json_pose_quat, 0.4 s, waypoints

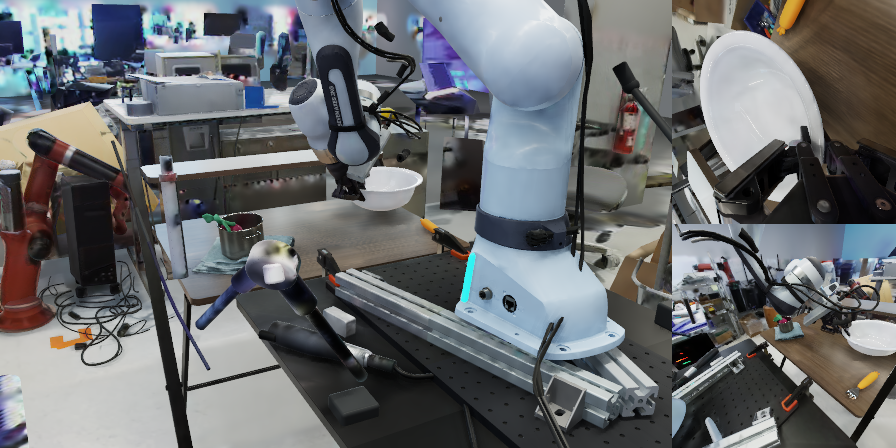R 622 -76 82, 31 -55 -77, -38 67 -64, 12. Camera -597 546 493, 86 -39 -33, -41 -91 0
{"arm": {"position": [0.622, -0.076, 0.082], "rotation": [0.086, -0.241, 0.909, -0.328], "gripper": 0.012}}

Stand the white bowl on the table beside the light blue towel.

{"arm": {"position": [0.527, 0.042, 0.083], "rotation": [0.087, -0.245, 0.913, -0.314], "gripper": 0.001}}
